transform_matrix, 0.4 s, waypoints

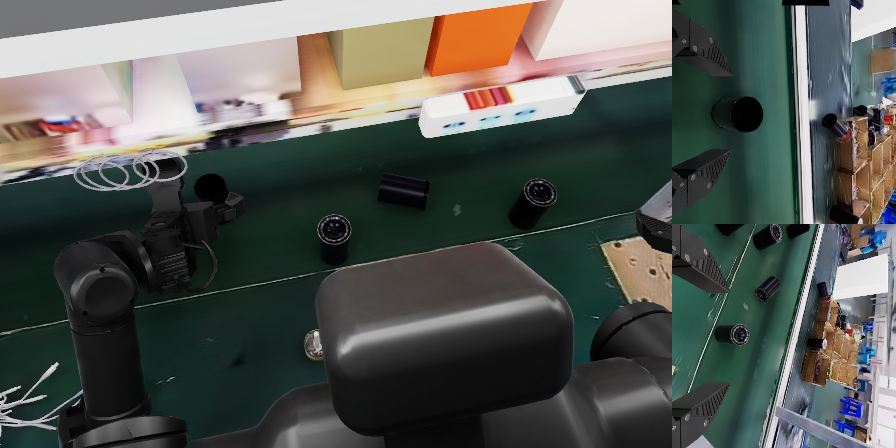R 266 -456 275, 77 27 -58, 35 -93 3, 108. L 492 217 120, 70 -6 -71, -8 -100 0, 94. Camera 0 73 881, 46 -9 -88, -20 -98 0
right matrix: 0.535 0.354 0.767 0.266 0.232 -0.935 0.269 -0.456 0.812 0.034 -0.582 0.275; gripper: 0.108
left matrix: 0.705 -0.082 0.705 0.492 -0.058 -0.997 -0.058 0.217 0.707 0.000 -0.707 0.120; gripper: 0.094

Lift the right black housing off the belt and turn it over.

left matrix: 0.705 -0.087 0.703 0.528 -0.060 -0.996 -0.062 0.211 0.706 0.001 -0.708 0.082
